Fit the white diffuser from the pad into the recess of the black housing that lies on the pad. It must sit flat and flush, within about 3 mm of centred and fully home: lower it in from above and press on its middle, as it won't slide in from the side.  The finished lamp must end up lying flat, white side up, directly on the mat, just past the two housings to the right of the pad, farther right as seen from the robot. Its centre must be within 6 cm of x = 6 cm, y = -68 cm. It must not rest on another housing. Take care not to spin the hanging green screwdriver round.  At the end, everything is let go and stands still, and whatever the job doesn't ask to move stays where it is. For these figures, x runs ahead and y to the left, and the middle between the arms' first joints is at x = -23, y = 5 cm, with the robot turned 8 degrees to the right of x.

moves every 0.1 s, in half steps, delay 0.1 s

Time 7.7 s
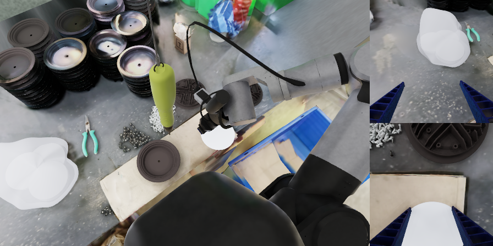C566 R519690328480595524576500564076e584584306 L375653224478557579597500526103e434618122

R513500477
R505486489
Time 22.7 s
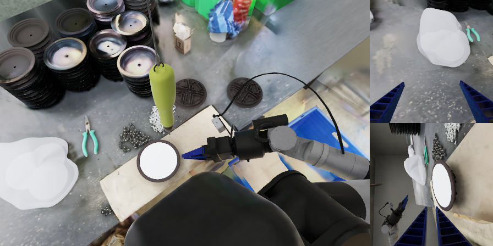C566 R494669290404529497529596501017e618634263 L375653224478557579597500526103e434618122

hold
hold
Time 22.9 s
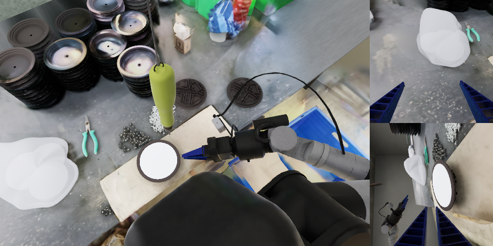C566 R495669290404529497529596502017e618634263 L375653224478557579597500526103e434618122

hold
R500512500
R502524501499500497500
R502530501
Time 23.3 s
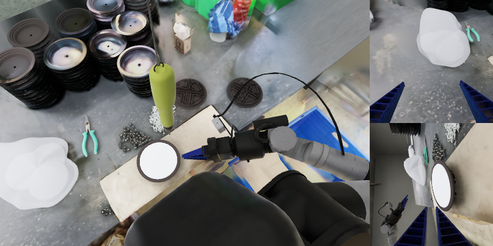C566 R495670290405530497530596502017e617635263 L375653224478557579597500526103e434618122

R502530501500500496500
R502524501
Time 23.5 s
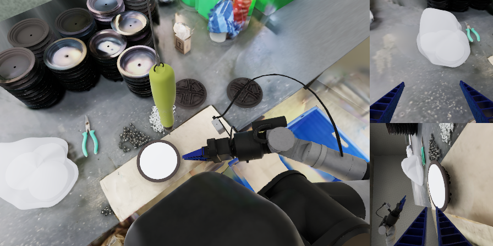C566 R495673290405531497531595502017e617635263 L375653224478557579597500526103e434618122

R499524502
R497528501
